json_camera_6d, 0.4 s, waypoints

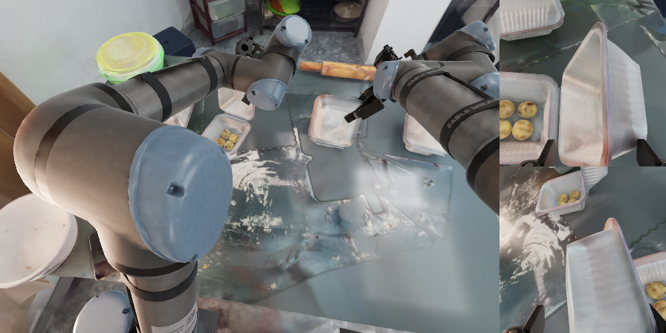R 286 -155 759, -63 37 69, 43 -57 70, 88. L 4 -244 843, -29 12 95, 46 -85 24, 77. Camera 781, -6 -50 -86
{"right": {"position": [0.286, -0.155, 0.759], "rotation": [-0.649, -0.734, -0.202, 0.430, -0.573, 0.698], "gripper": 0.088}, "left": {"position": [0.004, -0.244, 0.843], "rotation": [-0.839, -0.508, -0.194, 0.460, -0.854, 0.244], "gripper": 0.077}}

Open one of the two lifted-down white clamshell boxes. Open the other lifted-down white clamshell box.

{"right": {"position": [0.279, -0.132, 0.759], "rotation": [-0.754, -0.580, -0.309, 0.313, -0.730, 0.607], "gripper": 0.088}, "left": {"position": [0.028, -0.247, 0.869], "rotation": [-0.754, -0.614, -0.233, 0.497, -0.765, 0.409], "gripper": 0.073}}
